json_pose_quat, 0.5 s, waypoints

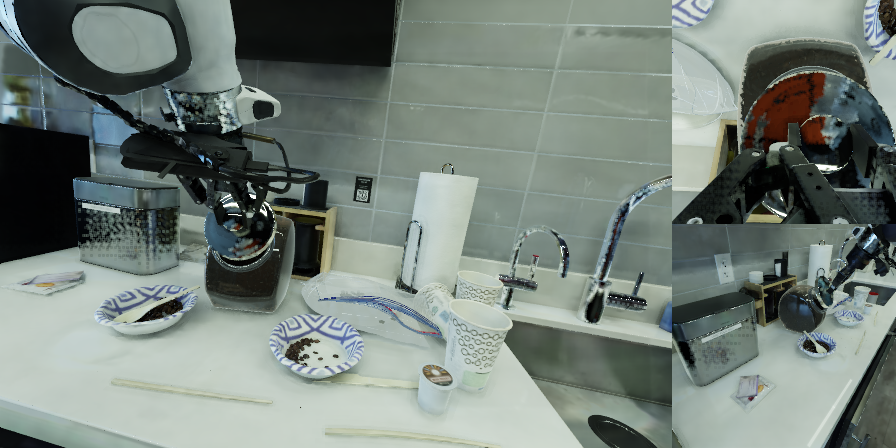R 561 106 204, 45 26 -86, -49 87 1, 42. Camera 267 -280 301, 84 51 -18, 54 -84 11
{"arm": {"position": [0.561, 0.106, 0.204], "rotation": [0.258, -0.245, 0.932, 0.074], "gripper": 0.042}}

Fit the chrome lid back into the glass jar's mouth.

{"arm": {"position": [0.563, 0.106, 0.202], "rotation": [0.259, -0.247, 0.931, 0.073], "gripper": 0.002}}
